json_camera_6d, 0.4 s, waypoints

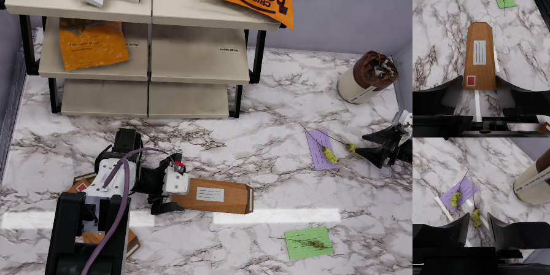R 438 13 934, -77 -37 52, 58 -75 32, 45. L -59 136 847, 84 25 48, -7 93 -36, 80. Camera 858, 15 -35 -92
{"right": {"position": [0.438, 0.013, 0.934], "rotation": [-0.274, -0.552, -0.788, 0.577, -0.750, 0.324], "gripper": 0.045}, "left": {"position": [-0.059, 0.136, 0.847], "rotation": [0.532, -0.274, -0.801, -0.069, 0.929, -0.364], "gripper": 0.080}}

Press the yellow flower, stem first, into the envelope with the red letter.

{"right": {"position": [0.435, 0.035, 0.968], "rotation": [-0.271, -0.610, -0.745, 0.590, -0.717, 0.372], "gripper": 0.046}, "left": {"position": [-0.058, 0.131, 0.850], "rotation": [0.543, -0.253, -0.801, -0.072, 0.936, -0.345], "gripper": 0.067}}
